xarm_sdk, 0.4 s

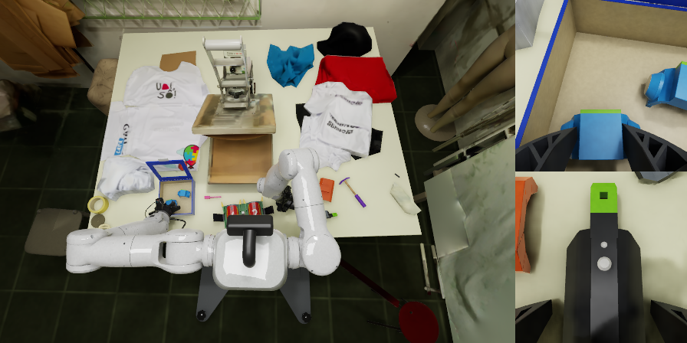R 261 -164 17, -10 -42 -90, -97 22 0, 71. L 234 449 49, 55 15 -82, 26 -97 0, 43. Camera -15 -31 1343, 32 2 -95, 2 -100 -1
right.set_servo_cartesian([261.5, -163.6, 16.6, -180.0, -25.2, -102.9])
right.set_gripper_position(672)
left.set_servo_cartesian([233.6, 449.0, 49.2, -179.8, -34.7, 14.7])
left.set_gripper_position(410)

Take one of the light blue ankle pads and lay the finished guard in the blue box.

right.set_servo_cartesian([260.2, -166.4, 9.6, -180.1, -25.1, -103.0])
right.set_gripper_position(684)
left.set_servo_cartesian([239.3, 449.3, 44.8, -180.0, -34.8, 14.7])
left.set_gripper_position(404)
